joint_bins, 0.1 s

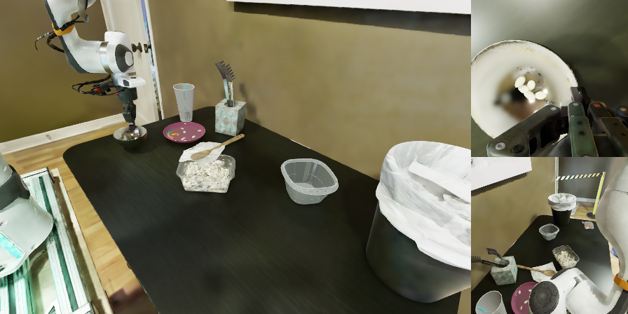R joints 40 39 8 -112 -10 142 84, 387 422 63, -6 -12 -99, 49 86 -13, 3. Camera 137 -496 519, 56 61 -56, 76 -65 5

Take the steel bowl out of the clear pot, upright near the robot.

128 128 128 128 128 128 128 7
